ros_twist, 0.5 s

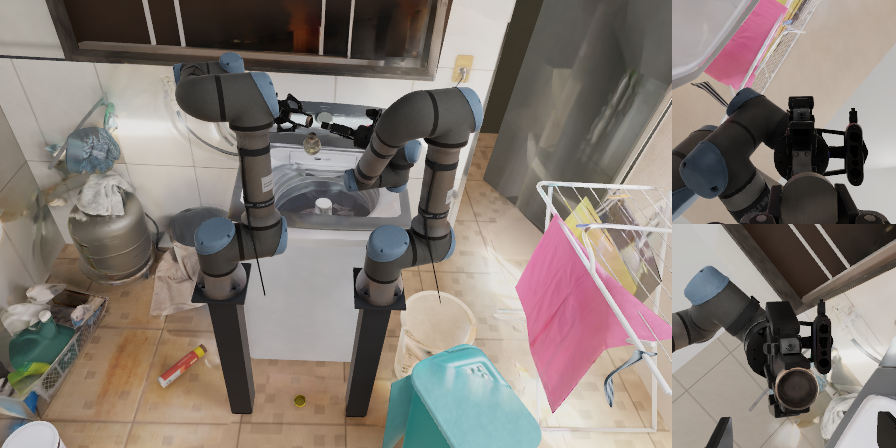R 398 -58 1195, 42 91 -2, 71 -34 -61, 87. L 428 6 1196, -31 -95 -11, 55 -27 79, 35. Camera -937 -41 1996, 73 -4 -68, 0 -100 6

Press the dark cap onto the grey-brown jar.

right_twist: {linear: {x: 0.000, y: -0.002, z: 0.000}, angular: {x: 0.00, y: 0.00, z: 0.00}}
right_gripper: {position: 0.087}
left_twist: {linear: {x: -0.031, y: -0.013, z: -0.047}, angular: {x: 0.07, y: -0.60, z: -0.37}}
left_gripper: {position: 0.000}
